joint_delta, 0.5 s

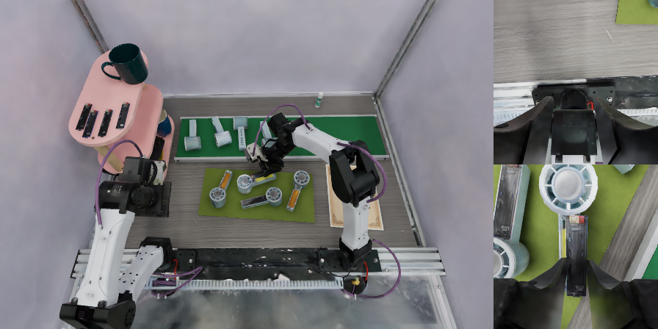R joints 29 116 87 -53 -39 -78, 310 -33 74, -22 60 -76, 94 35 0, 22. L joints -4 46 58 -81 -1 -2, 116 298 185, 34 -2 -94, -5 -100 0, 46. Camera -166 16 966, 49 2 -87, 0 -100 -2

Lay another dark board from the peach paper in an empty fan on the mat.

R505500479512503505487
